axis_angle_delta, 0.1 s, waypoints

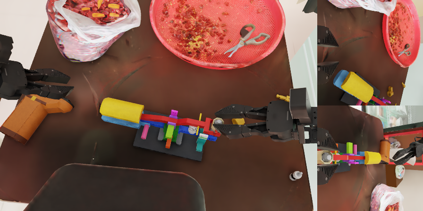R 358 -180 188, 14 85 -50, 99 -16 1, 28. L 438 249 178, 37 -65 -67, -87 -50 0, 30. Camera 73 -45 819, 45 4 -89, 9 -100 0

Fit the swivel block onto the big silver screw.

right position: 0.0 0.0 -0.4; rotation: -0.59 -0.44 0.68 0.7; gripper: 1.6
left position: 0.0 -0.1 0.1; gripper: 3.1
